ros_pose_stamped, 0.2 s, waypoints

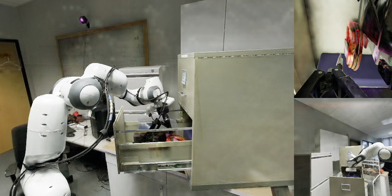R 662 -160 317, 17 -25 -95, 82 57 0, 62. Camera -177 -554 752, 81 53 -24, 54 -84 -5
pose: {position: {x: 0.6624, y: -0.1602, z: 0.3172}, orientation: {x: 0.456, y: 0.877, z: -0.071, w: 0.135}}
gripper: {position: 0.0616}

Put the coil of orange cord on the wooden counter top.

pose: {position: {x: 0.6682, y: -0.1729, z: 0.2818}, orientation: {x: 0.467, y: 0.871, z: -0.072, w: 0.135}}
gripper: {position: 0.0622}
